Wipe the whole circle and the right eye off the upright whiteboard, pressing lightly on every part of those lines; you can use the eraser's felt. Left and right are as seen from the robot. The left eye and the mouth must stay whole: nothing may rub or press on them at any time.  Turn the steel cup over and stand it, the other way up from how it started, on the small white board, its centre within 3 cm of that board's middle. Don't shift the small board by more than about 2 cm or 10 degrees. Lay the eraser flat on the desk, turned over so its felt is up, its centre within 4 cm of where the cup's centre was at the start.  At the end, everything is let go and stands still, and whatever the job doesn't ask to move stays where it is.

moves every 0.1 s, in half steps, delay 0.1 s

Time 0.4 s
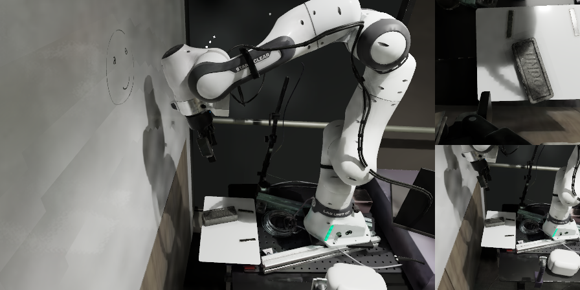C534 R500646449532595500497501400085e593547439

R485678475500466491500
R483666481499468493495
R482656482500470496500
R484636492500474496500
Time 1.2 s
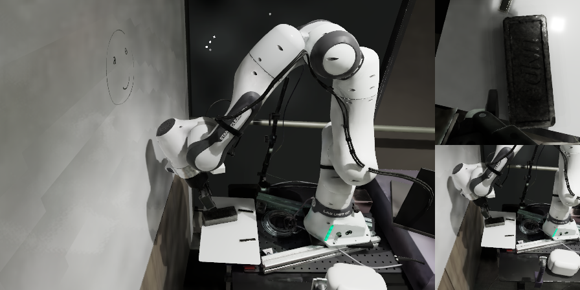C534 R499690443538592508520500402077e568553439

R488498506501494503500
R487494505
R487494505
R489496504
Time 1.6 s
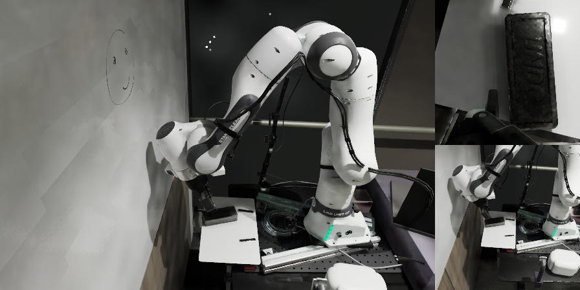C534 R498691443538592508522500402077e566554439

R493496501
hold
hold
hold
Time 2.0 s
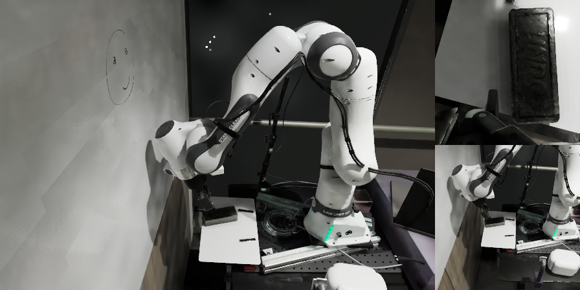C534 R497691443537593509523500403077e566554439

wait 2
R512526503
R523552507500496500500
R535576510500494500500
R545592512498494499500
R542586513
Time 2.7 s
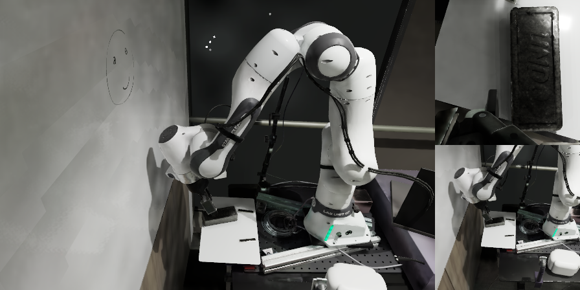C534 R498694443536593510525501403077e566554439

R535574514499496497500
R526556515
R519544511
R513530510
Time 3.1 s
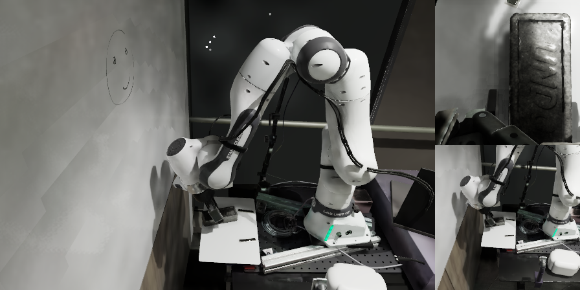C534 R504706444536593511528500404077e561557439

R511520510
R508514511
R506510510
R507510508
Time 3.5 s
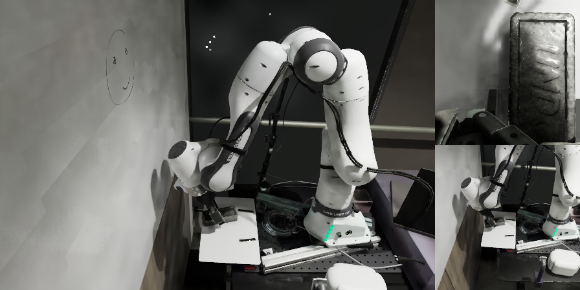C534 R504708444536593511529500404077e559557439

R507510508
R507510508
R505508504
R503504504
hold
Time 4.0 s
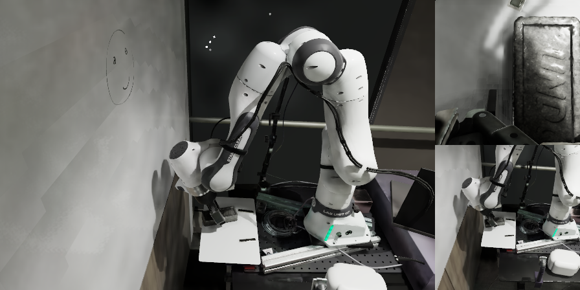C534 R505709446536593511528500404077e559558439

hold
hold
hold
R498498499499500502460
R498498499499500502460
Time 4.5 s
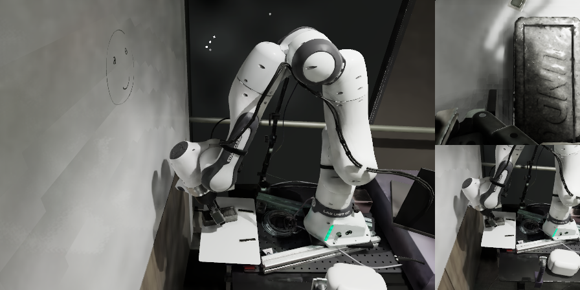C534 R505709446536593511528500404076e559558440

R500498500500500500460
R503498499500500500465
R503498499500500500475
R503498499500500500479
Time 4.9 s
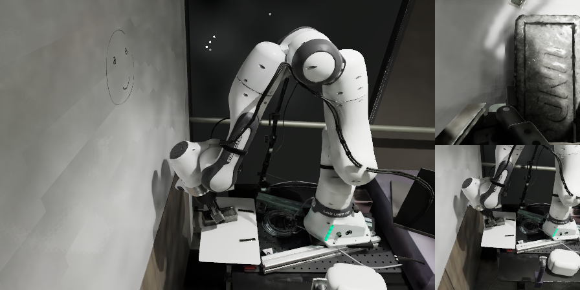C534 R505709446536593510528500404051e559557440

R503498499500500500479
R503498499500500500479
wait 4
R491444500500502504490
R478390500498502508490
R469340496498504513490
R466308488497504516490
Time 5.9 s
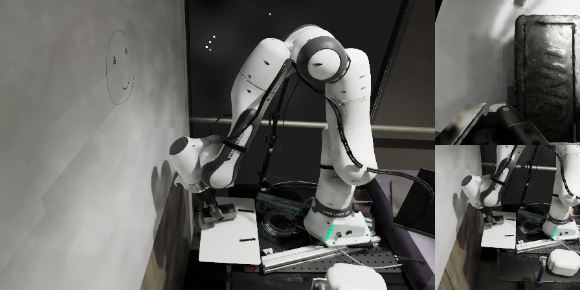C534 R503703446534593511528501404051e564555439

R465298470494506526490
R468302451494508532490
R473308432494508541490
R479314417493510548490
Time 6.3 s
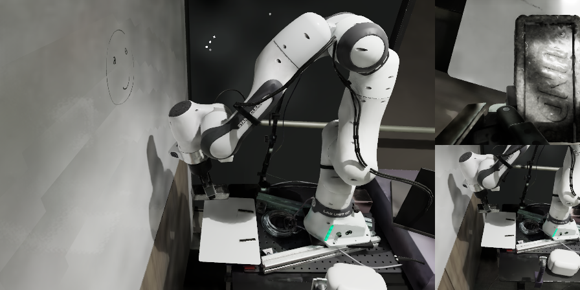C534 R495675444520598509525504403051e585549438

R486320409493512552490
R487322405491516556490
R487322405490516557490
R485324405490516559490
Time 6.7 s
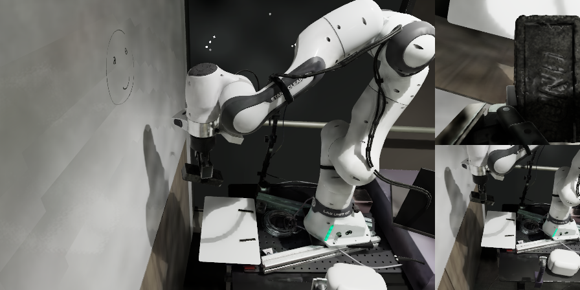C534 R490648432493600506521508403051e609548436

R489326406490516559490
R492328405488516558490
R499330404489516557490
R503332404489516557490
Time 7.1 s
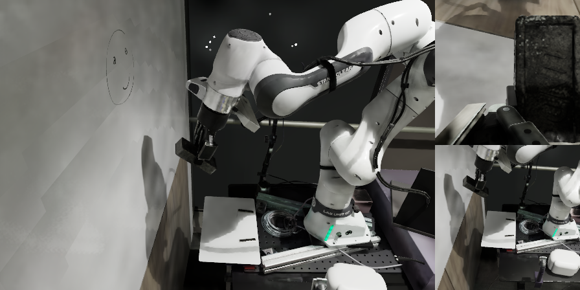C534 R488620419463593505513510401051e630553436

R510332403487514556490
R515330403487514556490
R521328404487514556490
R526326404490514555490
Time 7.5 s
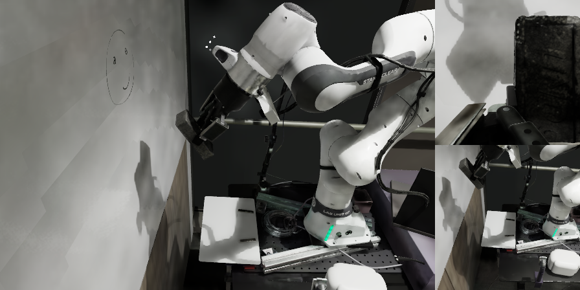C534 R489595405437578503505508400051e644561434

R527322406490514555490
R527320411491516556490
R524320412491516556490
R523322414492516554490
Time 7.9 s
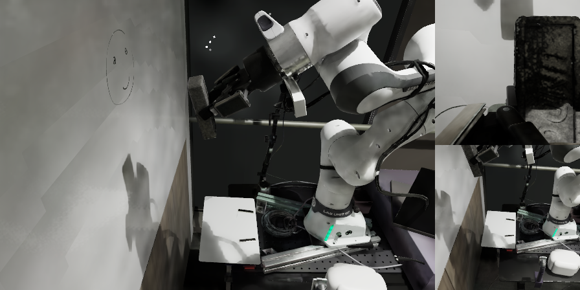C534 R494569391418557504499505400051e654569429

R514342434493512539490
R504362455492510525490
R494404475494506513490
R487442485494504504490
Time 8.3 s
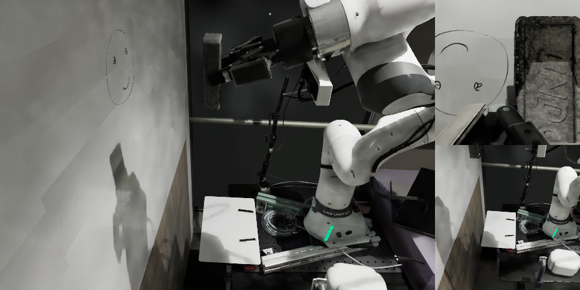C534 R499548383408538507493502400051e657574421

R484472488494502499490
R484486488495502497490
R484488486495502496490
R484488486495502496490
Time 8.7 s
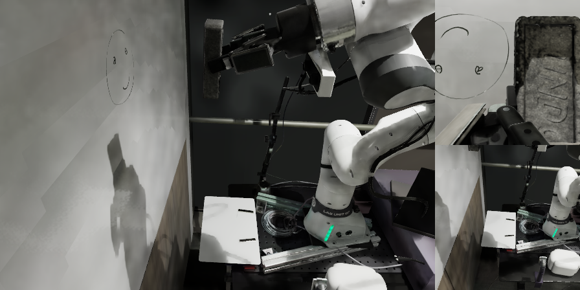C534 R499544383407536507493502400051e657574420

R486490487495502496490
R490492489
R494496493
R500498496
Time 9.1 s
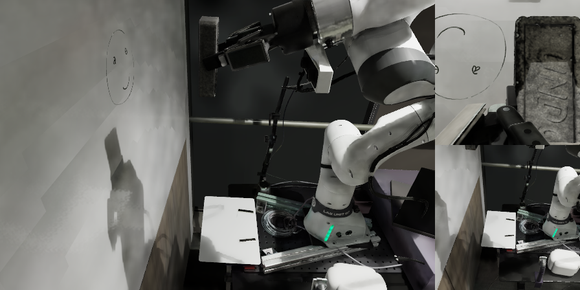C534 R497542381408538507492500400051e654571420

hold
R506502501
R505502503
R505502504
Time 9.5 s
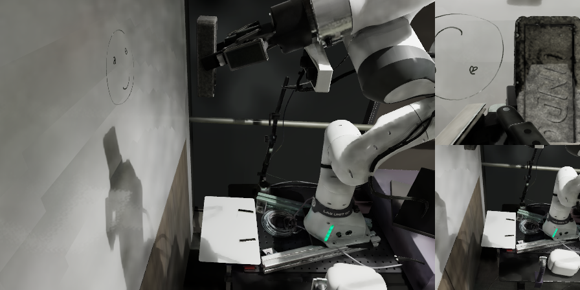C534 R497542381408538507492500400051e654571420

R505502504
R505502504
R505502504
R505502504
R503502504
R503504504
R500504504
R499504502
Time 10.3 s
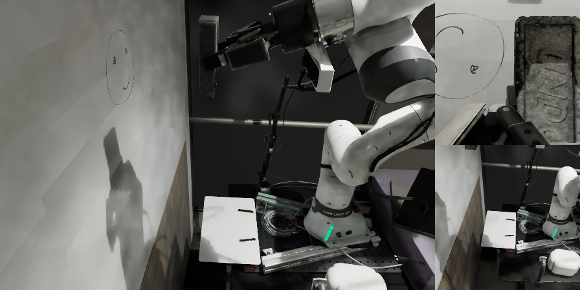C534 R497542381408538508492500400051e654571420

R499502502
hold
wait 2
R457480526
R417464554
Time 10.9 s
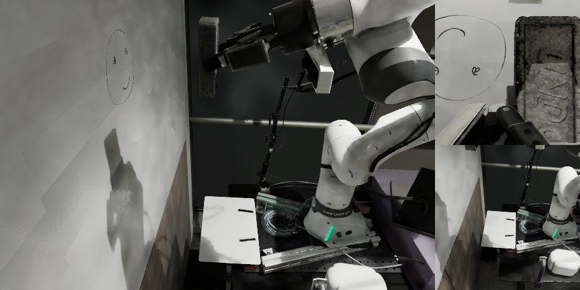C534 R497543381408538508491500400051e654571420

R377450577
R351442582
R338436580501492498490
R334434574502490496490
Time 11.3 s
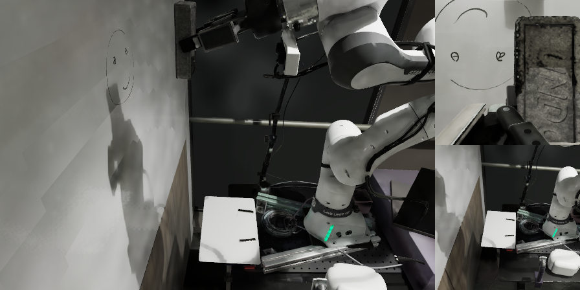C534 R484537394408536511488499401051e646565419

R343442561504490497490
R352452547504492497490
R378468524503492499490
R399478508503492499490
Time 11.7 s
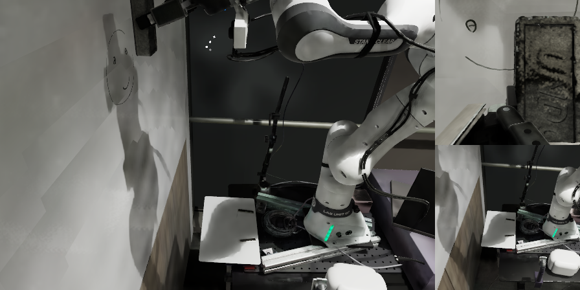C534 R464531406408538510488499401051e630555421

R427482496504492502490
R445484490504492502490
R458484487504494502490
R462486486504494500490
